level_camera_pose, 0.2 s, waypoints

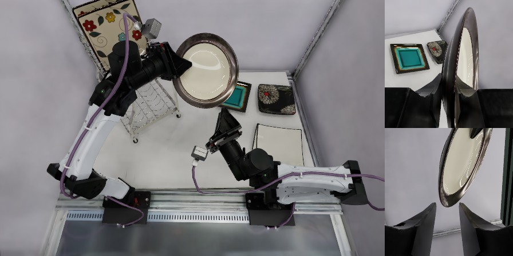R 85 551 357, -48 -20 85, 11 -98 -17, 34. L -24 460 486, 71 9 70, 64 -49 -59, 14. Camera 969, -1 87 49, 100 1 0
R521638339452480585511402483034 L494615372571509570564451441014

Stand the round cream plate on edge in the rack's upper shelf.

R525653344467493594502400493034 L489611373571506571565454439000
